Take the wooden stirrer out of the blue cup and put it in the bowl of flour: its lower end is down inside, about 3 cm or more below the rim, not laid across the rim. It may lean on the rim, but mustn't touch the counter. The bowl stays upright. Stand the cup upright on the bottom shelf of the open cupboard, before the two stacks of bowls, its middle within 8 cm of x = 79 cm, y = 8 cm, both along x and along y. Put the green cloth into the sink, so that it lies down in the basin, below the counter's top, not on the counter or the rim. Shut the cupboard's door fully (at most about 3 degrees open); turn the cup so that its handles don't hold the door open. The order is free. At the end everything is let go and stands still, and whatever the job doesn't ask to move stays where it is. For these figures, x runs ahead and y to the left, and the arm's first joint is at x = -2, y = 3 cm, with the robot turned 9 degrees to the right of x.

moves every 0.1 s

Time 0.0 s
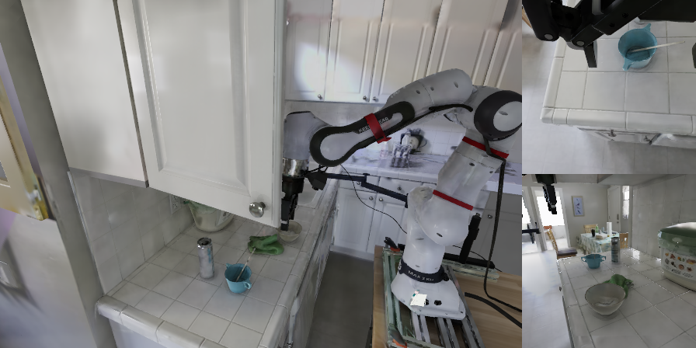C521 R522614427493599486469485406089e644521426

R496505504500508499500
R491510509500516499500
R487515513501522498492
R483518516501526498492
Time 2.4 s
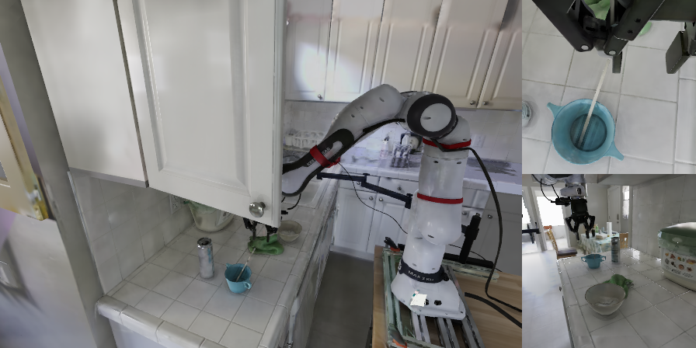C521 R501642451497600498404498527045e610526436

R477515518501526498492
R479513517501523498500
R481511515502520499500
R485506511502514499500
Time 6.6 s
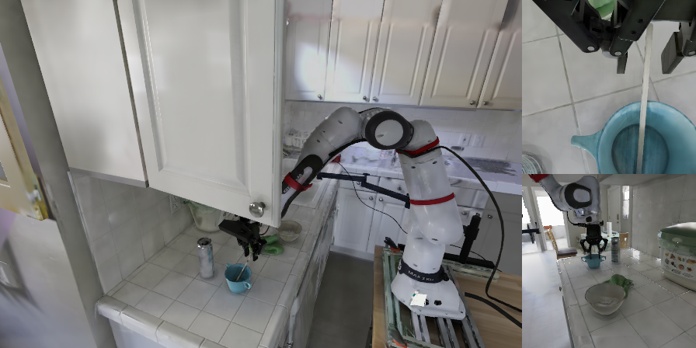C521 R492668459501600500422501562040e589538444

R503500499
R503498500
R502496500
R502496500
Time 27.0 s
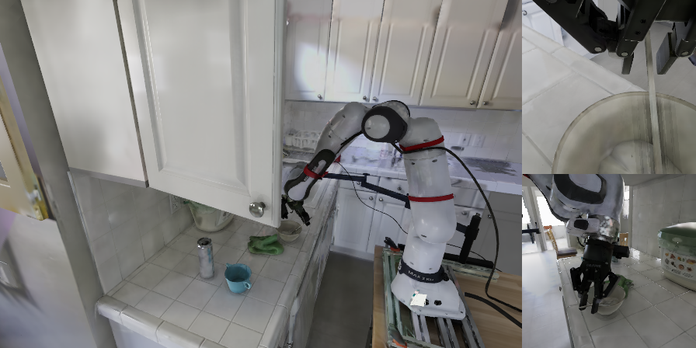C521 R556670524544588515468500595030e599535457

R497500502
R497499502
R498498502
R499499501
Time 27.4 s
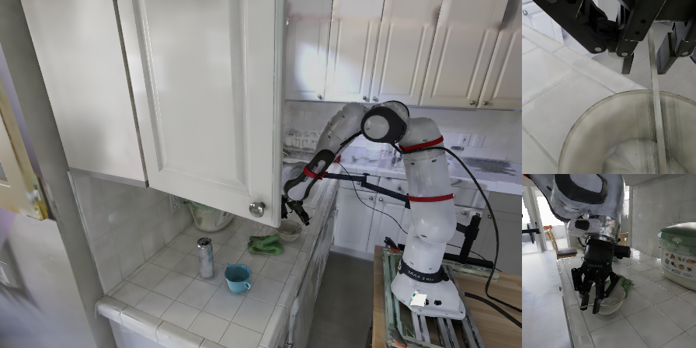C521 R556670524544588515468500595030e599535457

hold
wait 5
R491480496
R481461492
R474450486498497500500
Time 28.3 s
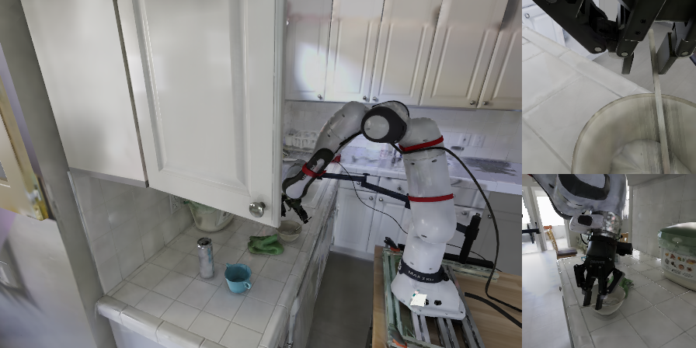C521 R553666525545588516468499595030e599535456

R470445479496494502500
R471455472493488505500
R475466469490484506500
R479476468488481507500
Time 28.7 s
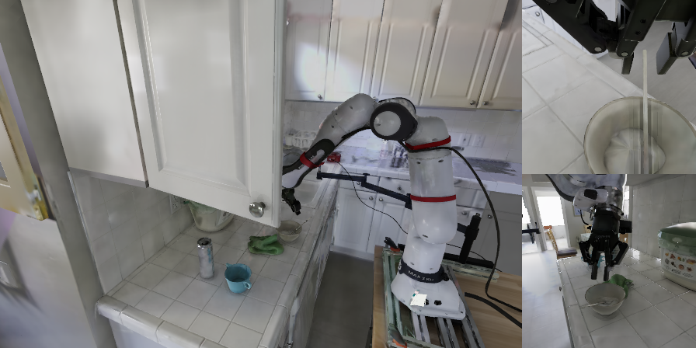C521 R542653521538591518457500590030e603531452

R481482467488479508500
R480488467488478509500
R480493466488478510500
R481500465488478511506
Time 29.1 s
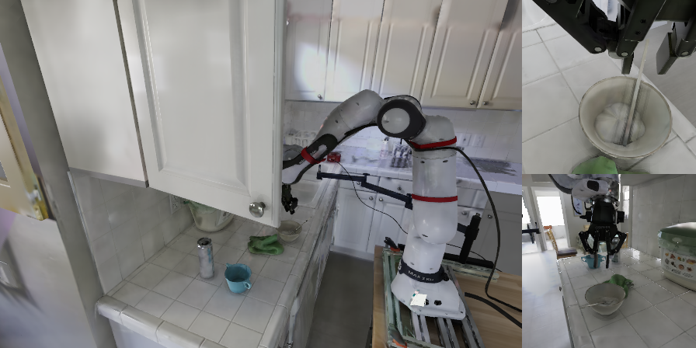C521 R534650515528595516439505579031e605530449

R481505466488477511506
R481511466488477511513
R481516467488477511509
R483519469489479510516
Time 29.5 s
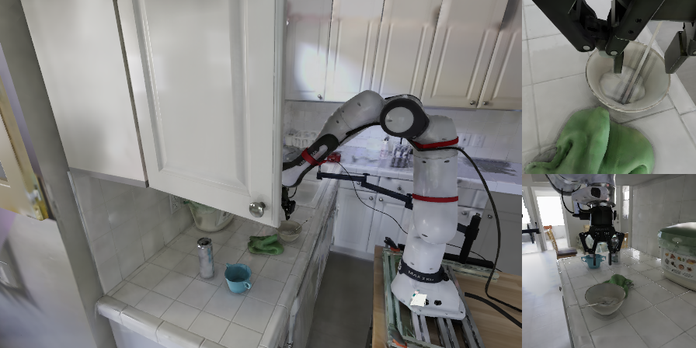C521 R526653507515598511423505563047e606529449

R486520473490481509509
R488520477491484508507
R492515484494489506500
R493513486495491505509
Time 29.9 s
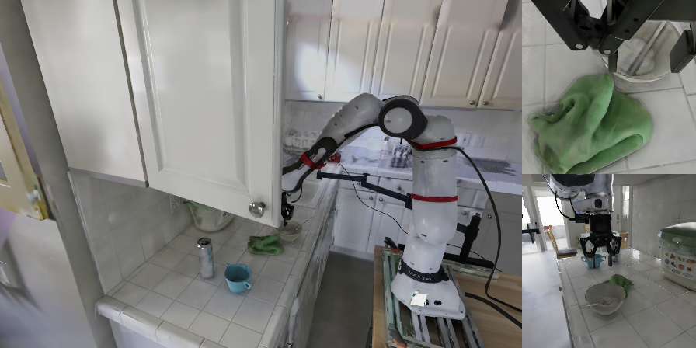C521 R522658502508599506414504551056e605530449

R494511487495492505509
R494510487495492505507
R495510487495493504500
R496509488496494504500
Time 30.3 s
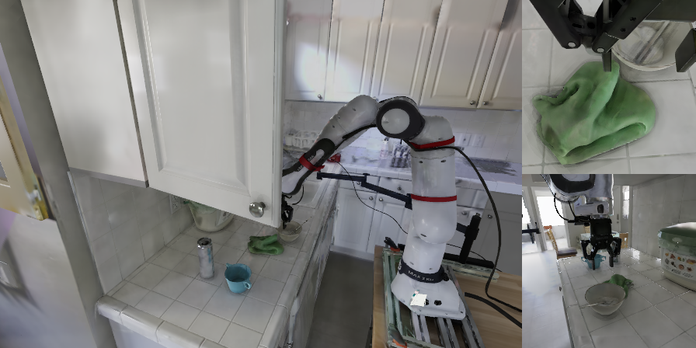C521 R519661500505600504411503545064e604530450

R496509488496494504500
R496508489496495504500
R497507489496495504500
R498505491497496503500
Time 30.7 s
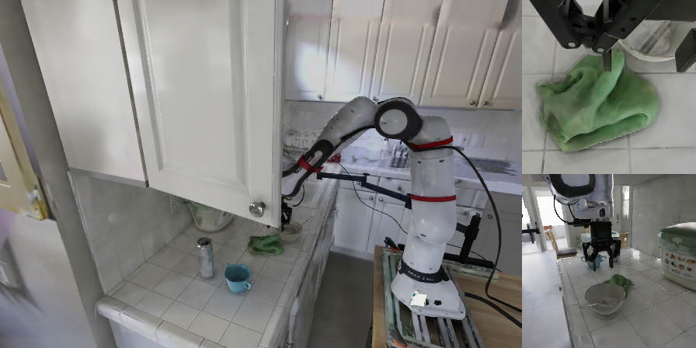C521 R518663499503600502409502540064e603531451

R500504492497498503500
R501502493498499502500
R501501494498499502500
R501501494498499502500
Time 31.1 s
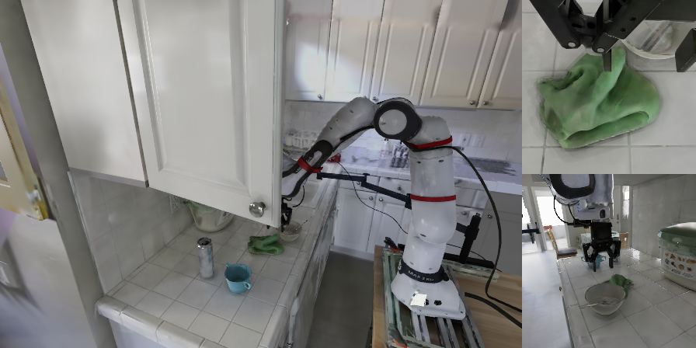C521 R517663499502600501408502540064e602531451

R501501494498499502500
R502501495
R503500496
R502499498
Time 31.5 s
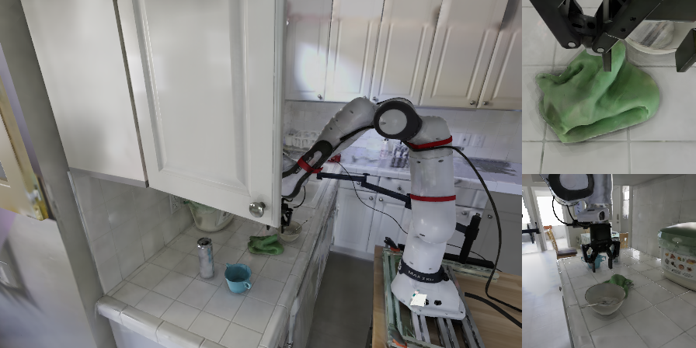C521 R517664497501600500408501539064e603531451

R502498498
R501497499
R501497499
R501497500
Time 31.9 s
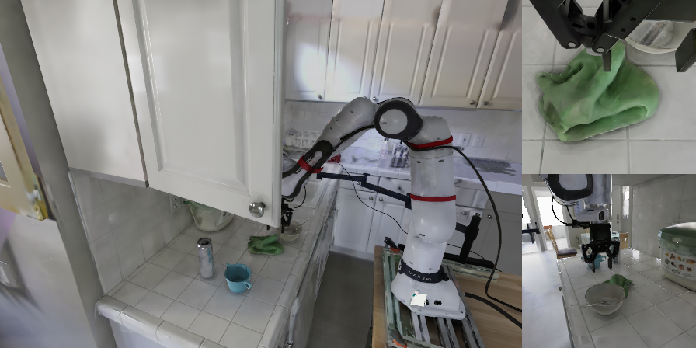C521 R517664497500600500408501539064e603531451

R501498500
hold
hold
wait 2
R500515500500497500500
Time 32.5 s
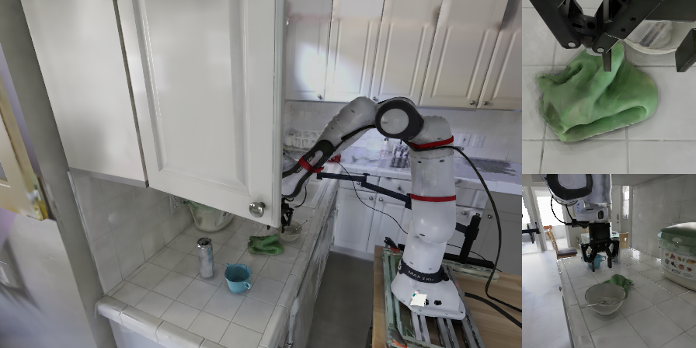C521 R518664497500600500408500539064e603531451

R499530501500495500500
R498536501500494500500
R496542502500494500500
R495540503500495500500
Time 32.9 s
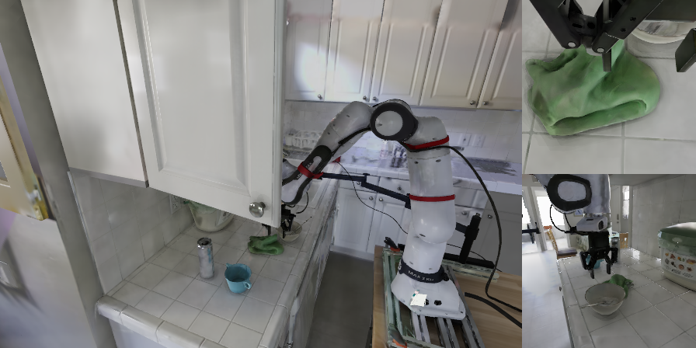C521 R519672496500600499406500534064e600533453

R494536504501496500500
R494530504501496500500
R494522505501497500500
R494518505
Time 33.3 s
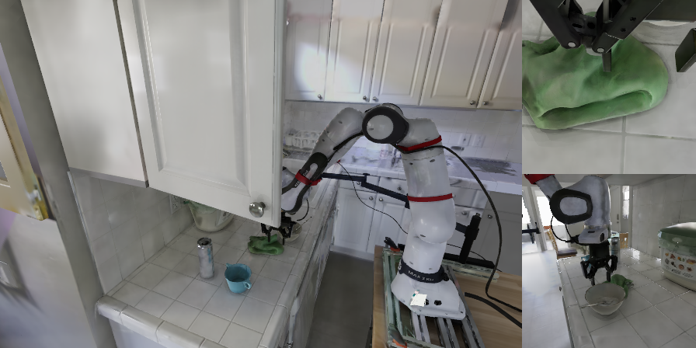C521 R519679496500600499405500532064e596536455

R494516505
R494516505
R494516505
R494517505
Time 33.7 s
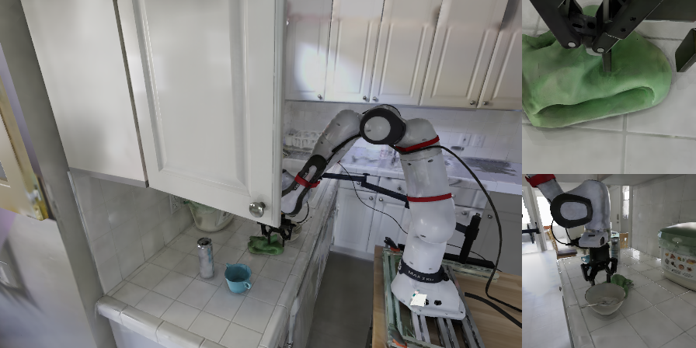C521 R518682496499600499405500531064e595537456

R494517505
R495517505
R495517505
R496516505
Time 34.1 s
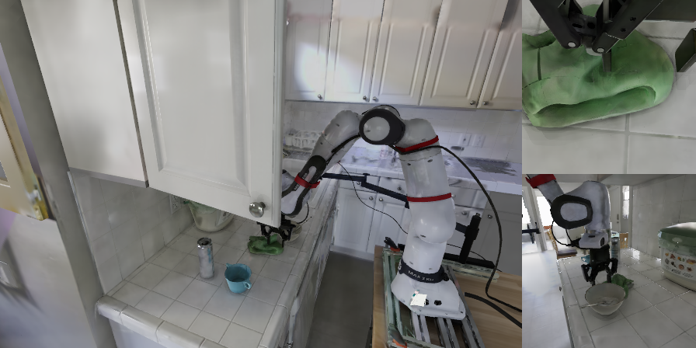C521 R518682496499600499405499531064e595537456

R496516505
R496515505
R496515505
R497514504
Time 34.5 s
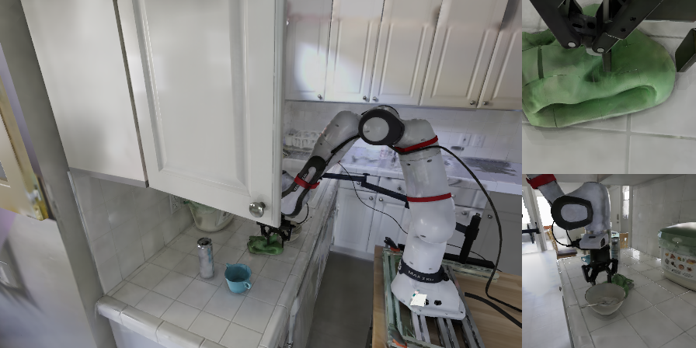C521 R518683496499600499405499531064e594538456

R497513504
R498513504
R498513504
R498512504
R498512504
R498512504
R498512504
R498512504
R498512504
R498513504
R498513504
R498513504
R498513504
R498513504
R498513504
R498512504
R498512504
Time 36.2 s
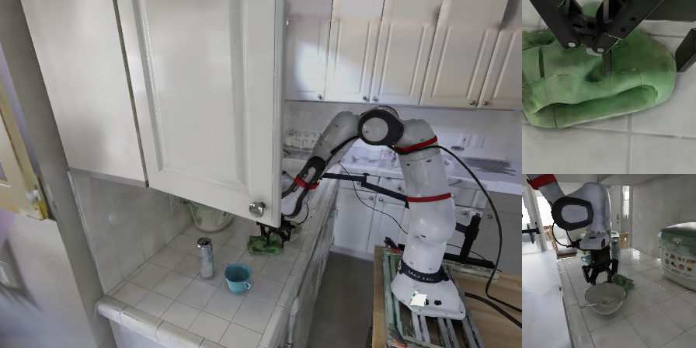C521 R518683496498600499405499531064e594538457

R498519504501499498460
R498519504501499498460
R498519504501499498460
R499518503500499498460
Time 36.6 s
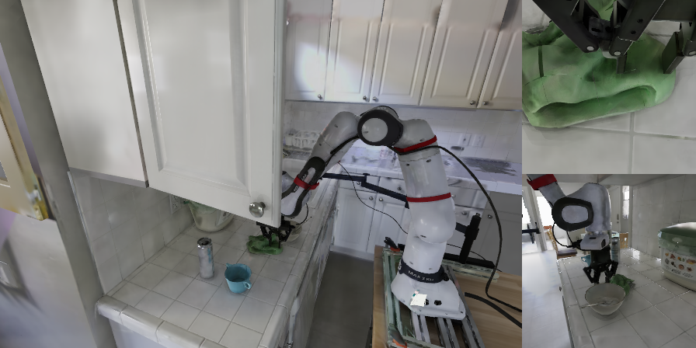C521 R517683497498600500405498531035e594538457

R500518503500499497460
R500518503500499497470
R500517503500499498480
R501517502500499497489
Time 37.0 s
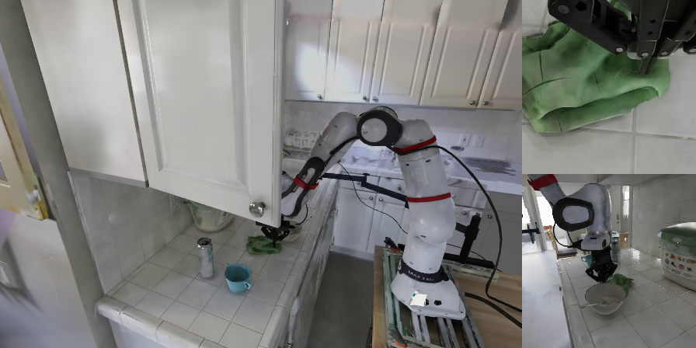C521 R517683497498600500405498531000e593538457

R502518502
R502517502
R502517502
R502517502
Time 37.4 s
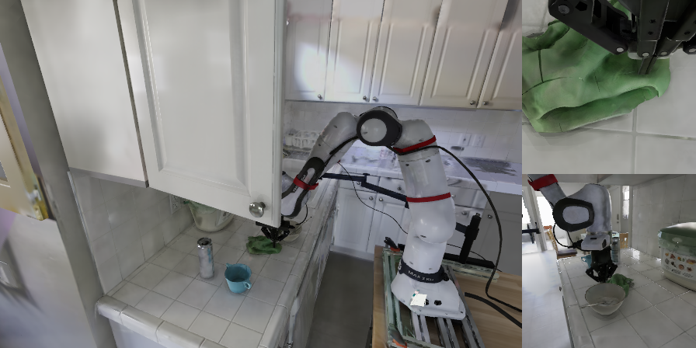C521 R517684497498600500405498531000e593538457

R502517502
R502517502
R502517502
R502517502
R502517502
R502517502
R502517502
R500500500500500500500
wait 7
R500487500500501500500
R500473501500502500500
R498470504500509499518
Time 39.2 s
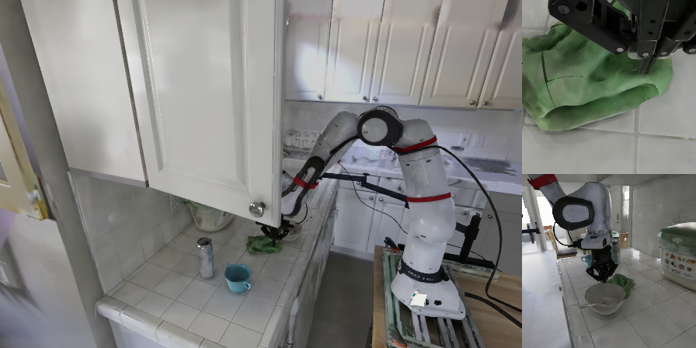C521 R516682497497600500405497532002e594538456

R498470507500516498518
R496474509500523498532
R494479510500526498523
R493484509499526498531
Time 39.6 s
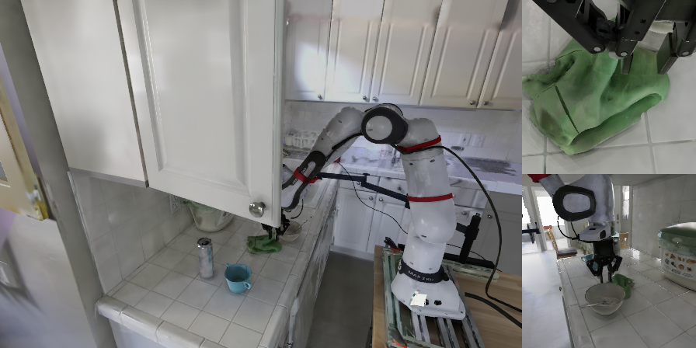C521 R516676500497600500413498549035e596536455

R492486508499523497521
R493487508500521497513
R492488508500519497521
R492490507500519498517
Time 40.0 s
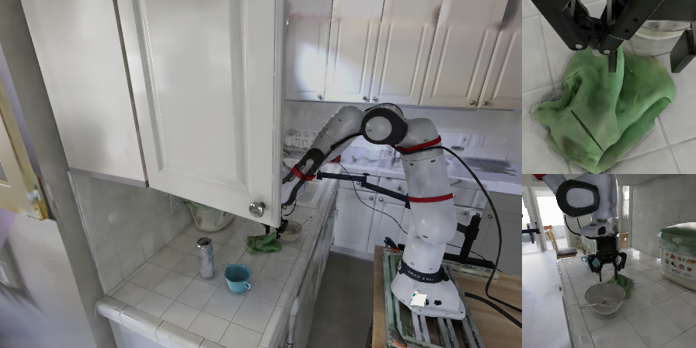C521 R515674503498600500424499565060e596536454

R492491507499519498514
R493492506499515498505
R493494504500510498500
R494496502500506498500
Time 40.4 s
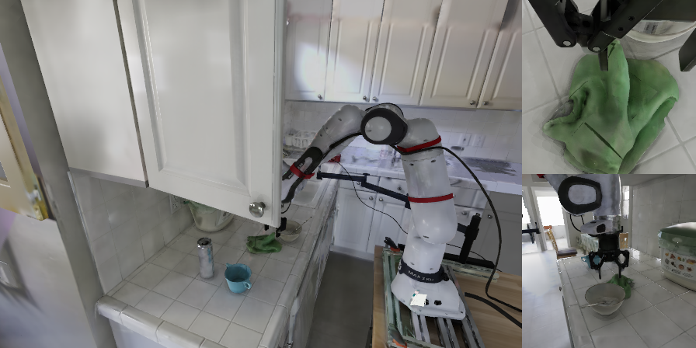C521 R514672504498600500432499574070e596536454

R495497501500504498500
R495498500500504498500
R495497501500503498500
R495497501500502498500
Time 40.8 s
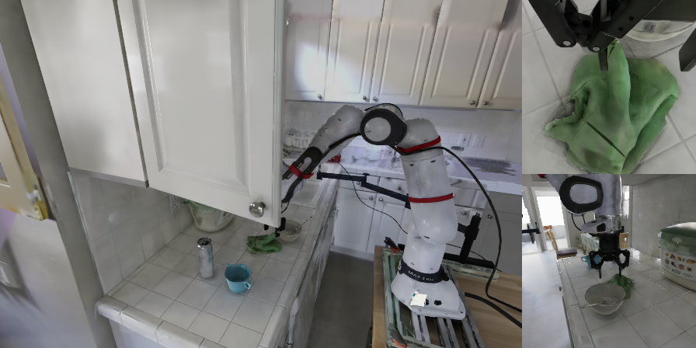C521 R513672504499600500434499575070e595536454

R497498501
R499500501
R500501501
hold
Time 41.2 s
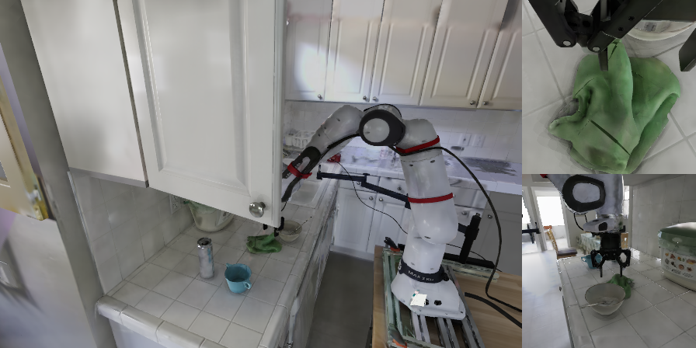C521 R512672504500600500435500576070e594537454

hold
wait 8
R499508507
R497518513
R497526514
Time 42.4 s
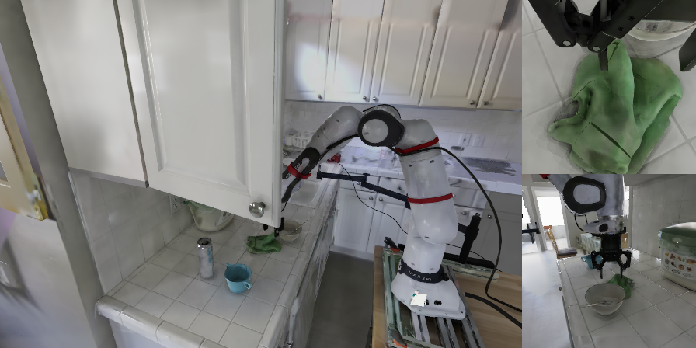C521 R513672505501600500435501576070e594537454

R496531514
R495525511
R494523508
R494520506
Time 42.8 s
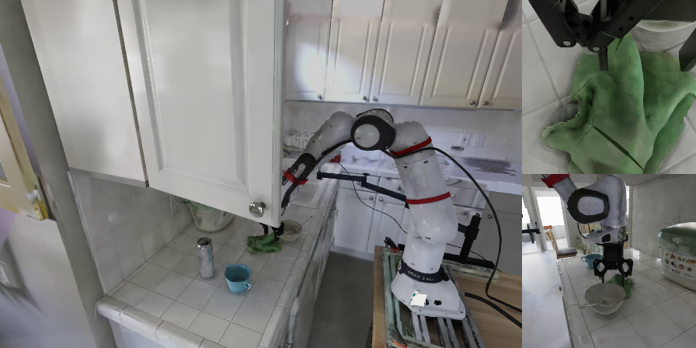C521 R513680507503600500436502577070e589541457

R494518506
R494514505
R495513505
R495512504
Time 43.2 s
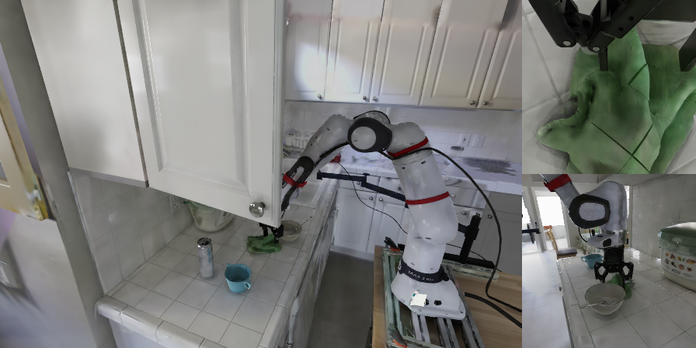C521 R513683507503600500436502577070e588543458

R496514504
R496516503
R497517503
R497516503
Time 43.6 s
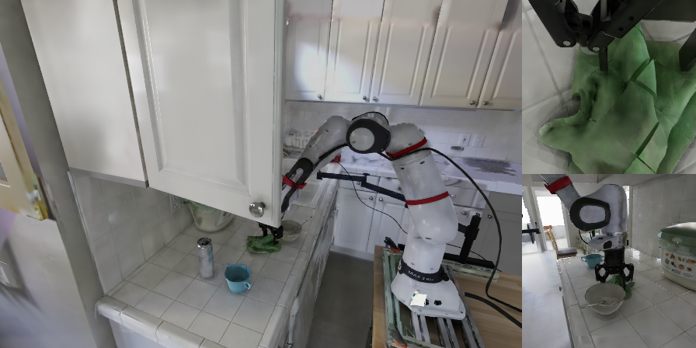C521 R512685508502600501436501577070e587544458

R498514502
R498513502
R498513502
R498513502
R498513502
R498513502
R498513502
R498513502
R498513502
R498514502
R498514502
R498514502
R498514502
R498514502
R498514502
R498514502
R498514502
R498524502499499502460
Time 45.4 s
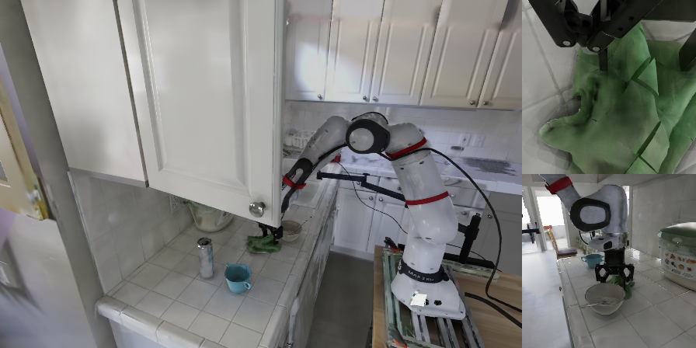C521 R512685508502600501436501577070e587544458

R498525502499499502460
R499525502499499502460
R501527500499499501460
R501528500499499501460
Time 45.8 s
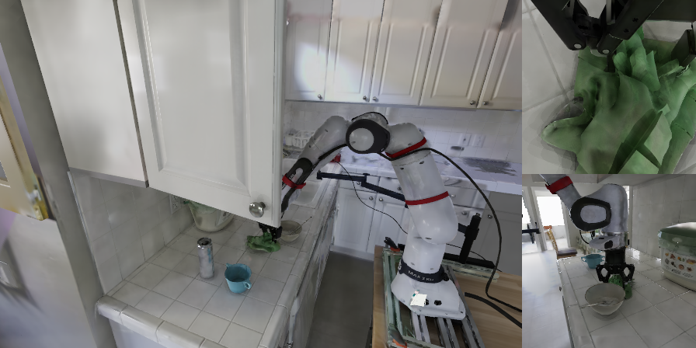C521 R511685508502600501436500577057e587544458

R501528500499499501460
R501528500
R501528500
R501528500
R501528500
R501528500
R502527500
R502527500
R502526500
R500500500500500500490
hold
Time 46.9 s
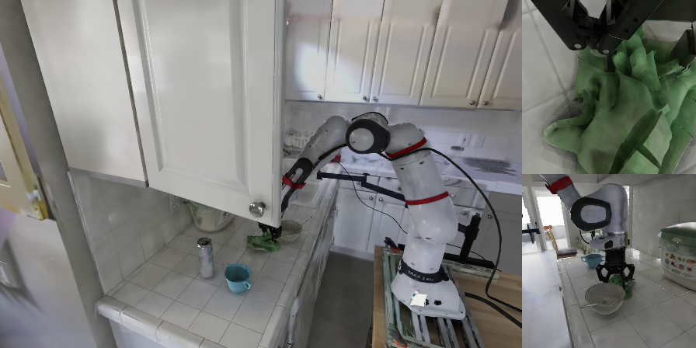C521 R511684509501600501436500577057e587544458

hold
hold
R501501499
R501501499
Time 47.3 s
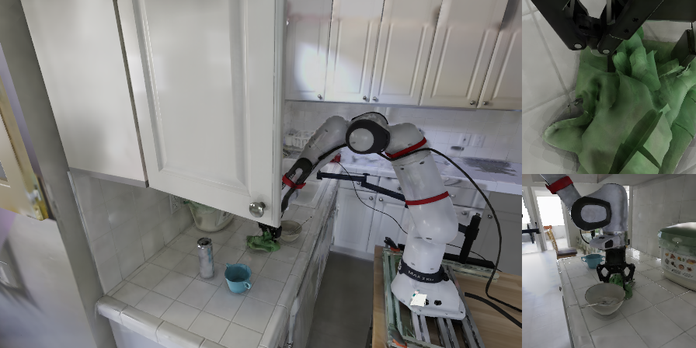C521 R511684509502600501436500576056e587544458

R501502499
R501502499
R501502499
R501502499
R501502499
R501501499
R501501499
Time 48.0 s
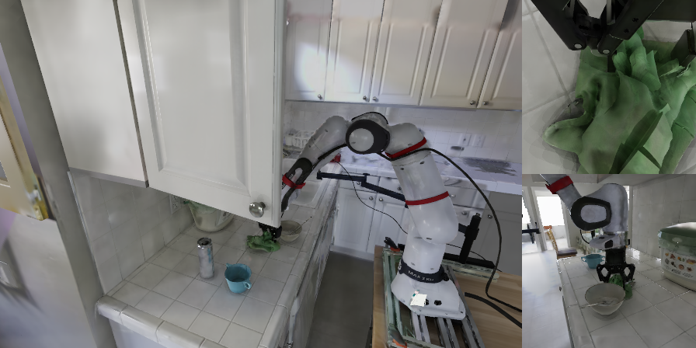C521 R511684509501600501436500577056e587544458

R501501499
R501501499
R501501499
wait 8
R500495499
R499488498
R498482497
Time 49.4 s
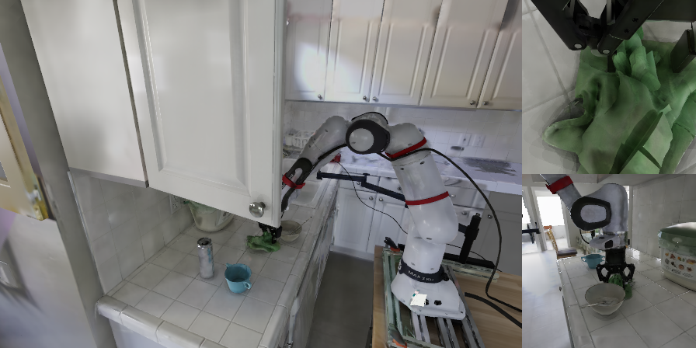C521 R511684508502600501436501576056e587544458

R497475497
R496476499
R496479501
R497483502
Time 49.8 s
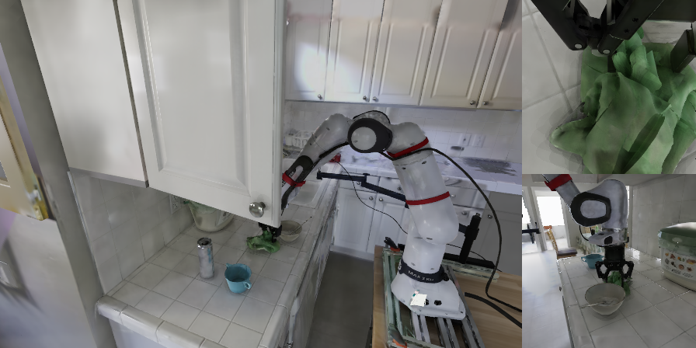C521 R511682507503600500435502576056e588543457

R497485503
R497486503
R497487503
R498490502
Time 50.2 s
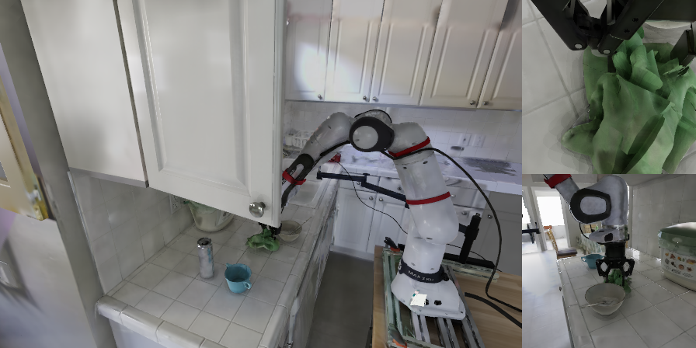C521 R511679508502600501435501576056e589542456

R499495501
hold
R501502500
R501503500
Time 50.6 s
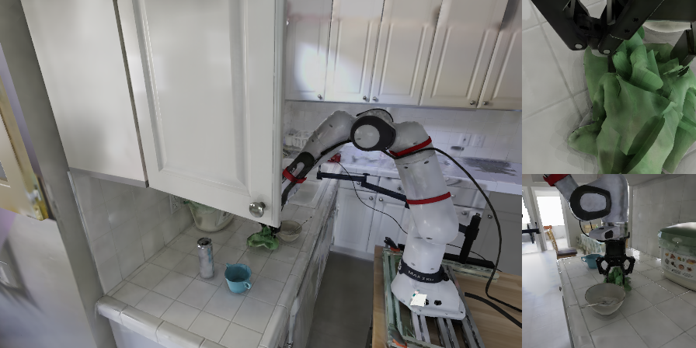C521 R510677508501600501435500576056e589541456

R501503500
R501503500
R500503500
R500502500
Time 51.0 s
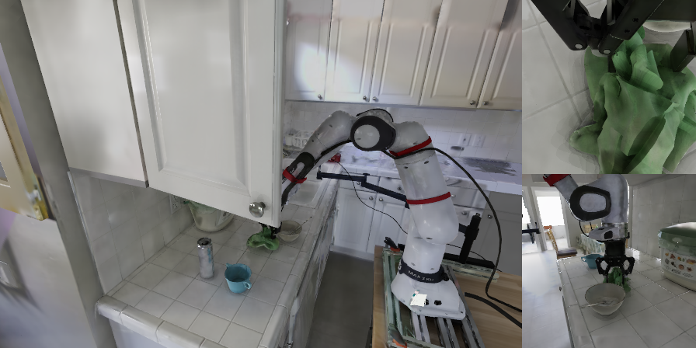C521 R511678508502600501436501577055e589541456

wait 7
R498500501
R498500501
R498500501
R498500502
R499500502
R499500502
hold
hold
hold
hold
R498478500
R496456499
R496435497
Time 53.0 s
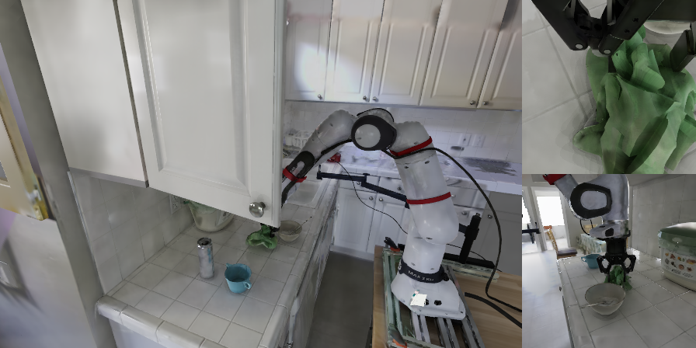C521 R509676508501600502436499576055e590541456

R499420494
R502417494
R504420495500499497490
R509434503502497495490
